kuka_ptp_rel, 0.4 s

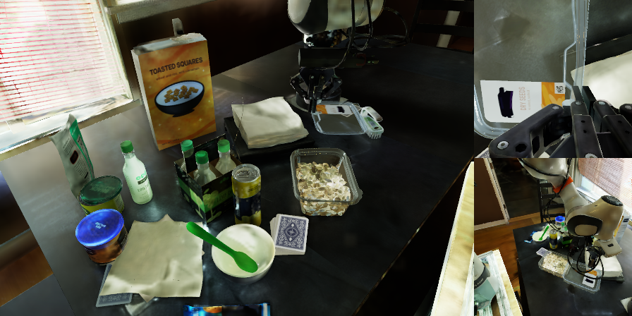R joints -1 19 -22 -132 16 149 24, 489 -204 134, 2 3 -100, 84 54 3, 6. Camera 206 496 533, 49 -63 -60, -81 -58 -5

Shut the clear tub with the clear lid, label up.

PTP_REL {A1 7.04, A2 -6.34, A3 3.24, A4 -9.93, A5 -1.10, A6 4.49, A7 10.41}
GRIP(0.4)
